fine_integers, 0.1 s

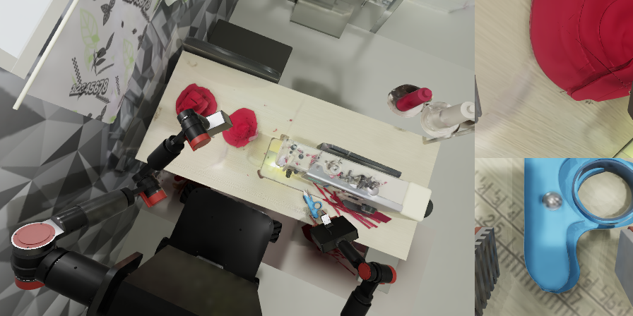R 345 -328 30, 35 36 -86, 71 -71 0, 45. L 493 166 124, 18 -18 -97, 68 -69 25, 58. Camera 313 15 1044, 12 5 -99, 39 -92 0
34524,-32832,3003,-26330,-10930,-7085,4507,49309,16580,12420,26861,10996,1408,5842

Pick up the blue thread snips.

34427,-32871,2697,-26329,-10949,-7084,4371,49243,16777,12118,26906,11032,1376,5752
